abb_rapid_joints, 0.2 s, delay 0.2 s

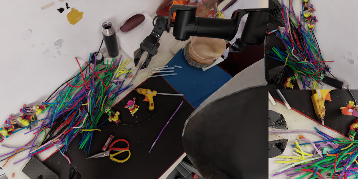R joints -29 -35 45 -90 15 7 68, 415 -74 31, -2 55 -83, 94 29 17, 23. L joints 33 9 60 -140 0 45 -78, 264 446 223, 73 -31 -61, -39 -92 -1, 92. Camera 159 195 754, 23 -21 -95, -68 -73 0
T_ROB_R: MoveAbsJ [-28.7,-35.4,45.2,-90.1,15.0,6.9,68.1], vmax, fine, tool0;
T_ROB_R: g_MoveTo 23.0;
T_ROB_L: MoveAbsJ [33.4,9.0,60.4,-140.3,-0.1,45.3,-77.5], vmax, fine, tool0;
T_ROB_L: g_MoveTo 92.4;

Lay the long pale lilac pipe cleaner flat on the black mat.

T_ROB_R: MoveAbsJ [-28.7,-35.0,45.8,-86.4,15.5,3.1,66.5], vmax, fine, tool0;
T_ROB_R: g_MoveTo 18.4;
